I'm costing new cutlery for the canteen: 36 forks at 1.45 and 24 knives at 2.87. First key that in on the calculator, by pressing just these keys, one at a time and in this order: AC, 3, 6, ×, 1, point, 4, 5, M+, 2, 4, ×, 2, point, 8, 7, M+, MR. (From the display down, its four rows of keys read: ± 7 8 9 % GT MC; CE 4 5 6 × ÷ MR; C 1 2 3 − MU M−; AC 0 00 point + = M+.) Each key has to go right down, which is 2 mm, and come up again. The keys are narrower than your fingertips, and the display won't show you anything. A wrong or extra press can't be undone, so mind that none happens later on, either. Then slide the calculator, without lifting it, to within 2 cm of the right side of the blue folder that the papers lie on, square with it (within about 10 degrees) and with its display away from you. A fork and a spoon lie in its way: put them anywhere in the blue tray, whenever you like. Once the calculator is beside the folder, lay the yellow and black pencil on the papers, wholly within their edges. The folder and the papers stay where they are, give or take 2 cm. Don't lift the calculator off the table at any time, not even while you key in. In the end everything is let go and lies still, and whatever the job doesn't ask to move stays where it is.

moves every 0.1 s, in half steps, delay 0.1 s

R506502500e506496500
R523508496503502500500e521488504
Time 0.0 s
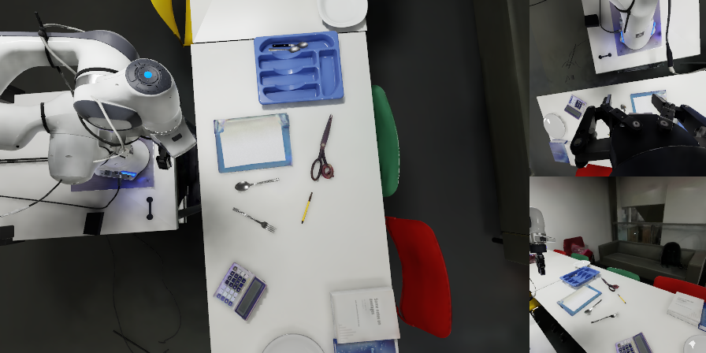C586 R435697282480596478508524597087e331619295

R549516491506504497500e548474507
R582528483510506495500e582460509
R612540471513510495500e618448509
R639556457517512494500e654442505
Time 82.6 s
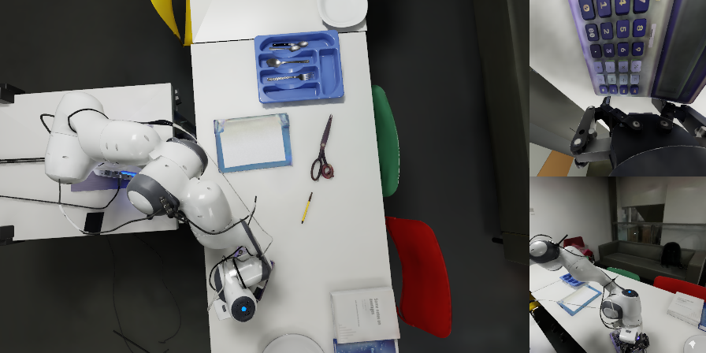C586 R477786155487597479592503460087e445667265

R521496580503486491500
R524496588503484491500
R524496594501484493500
R518496580503486494500
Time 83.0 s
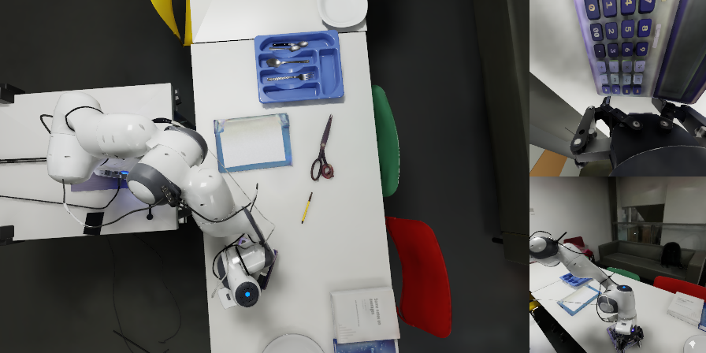C586 R481786165489597478594503466087e446663271

R518496589503484494500
R518496594503484491500
R512494577503486491500
R513494589503486491500
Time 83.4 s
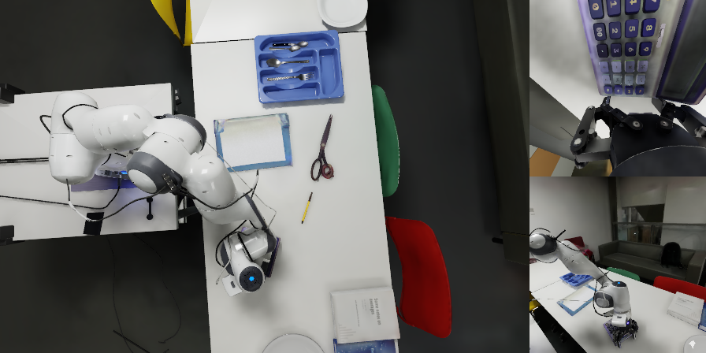C586 R485786176490597478596503471087e446660278

R513494594501484493500
R510494580501486493500
R510494589501484493500
R509494596503484494500
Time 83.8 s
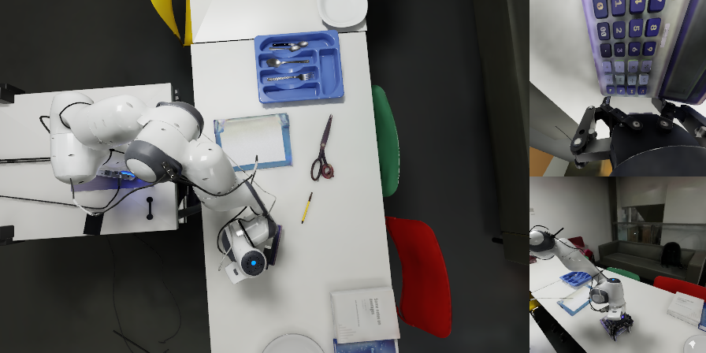C586 R487786186492597477597503477087e446657284

R505492579503486494500
R506492588503484494500
R506492593501484493500
R501492578503486491500
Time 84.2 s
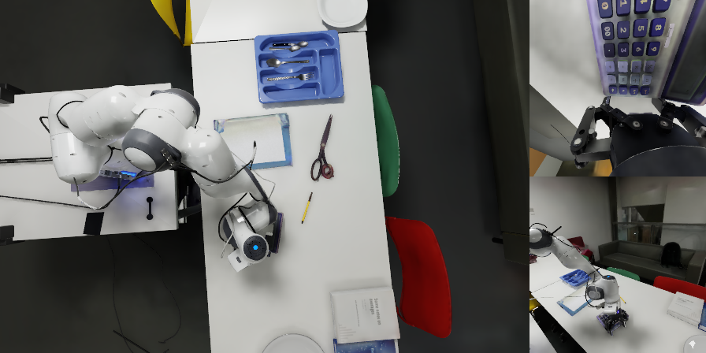C586 R489786196493597477599503483087e445654290

R500492588503484491500
R500492593503484494500
R498490578503486494500
R497490588503484494500
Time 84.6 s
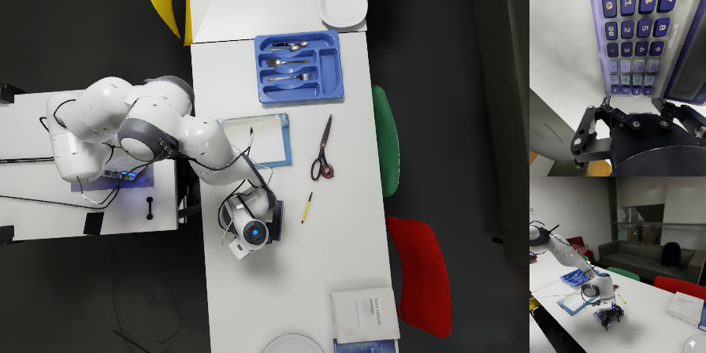C586 R491786207495597477599503489087e443651296

R496492592501484493500
R493492578501486493500
R491490585501484493500
R490490592503484494500
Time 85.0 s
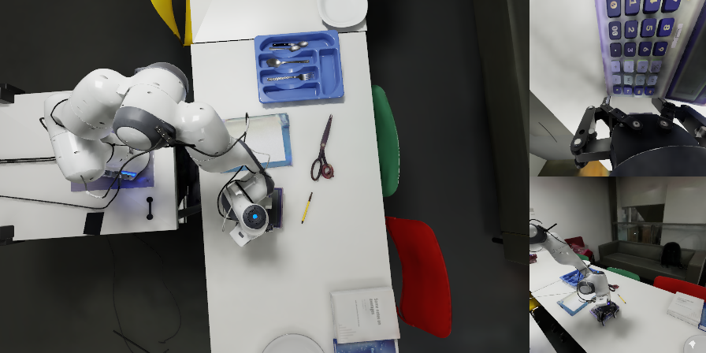C586 R492786218497597477600503496087e441648302

R490490578503486494500
R488490571503488494500
R488490560503488494500
R487490548501490496500
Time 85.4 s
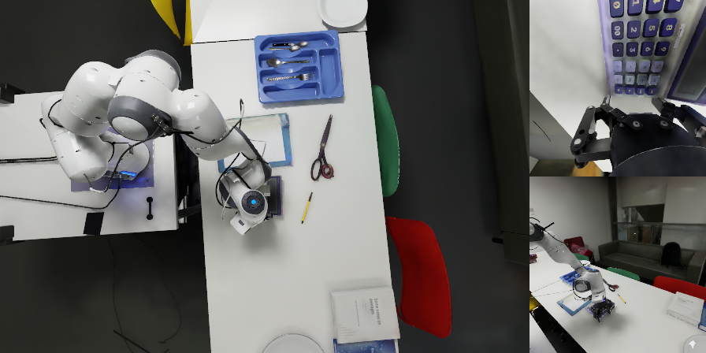C586 R492786228498597477600503501087e439646306

R489490541501492496500
R488490530501494496500
R489490520500494494500
R490488499500496494500
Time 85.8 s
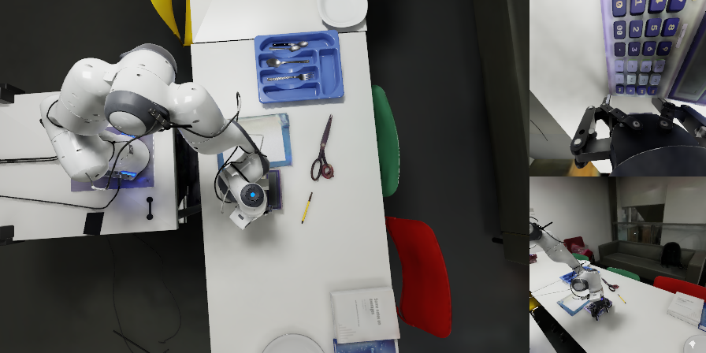C586 R491786232498597477600503504087e437645308

R492484482500496494500
R494458478503498494500
R494432475505498494500
R494396495518498495500
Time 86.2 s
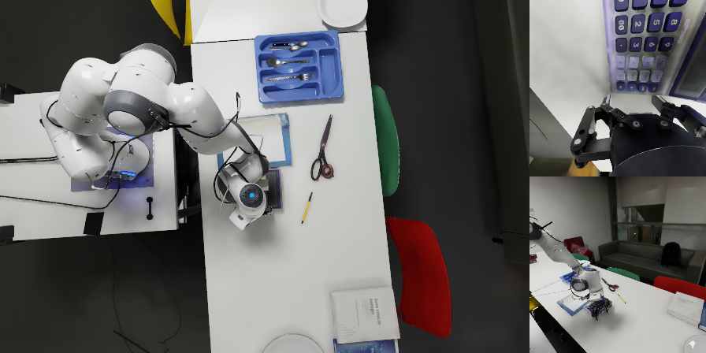C586 R491784229499597477600502503087e436642307

R492370520531496496500
R490356548541496497500
R488352568545496496500
R485394560534496496500
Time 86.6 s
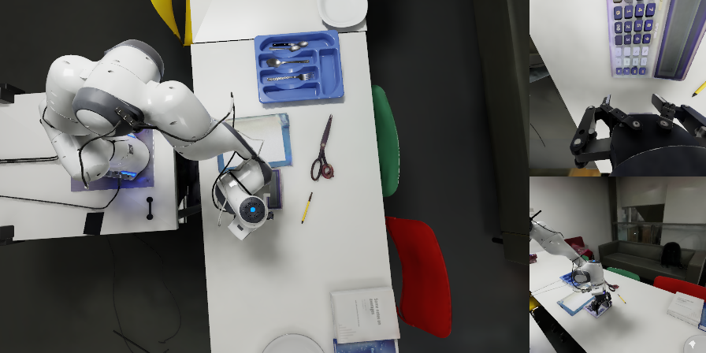C586 R492766230498600491600503504087e428633304

R484436546521498495500
R484476532511498497500
R484496520
R486502515
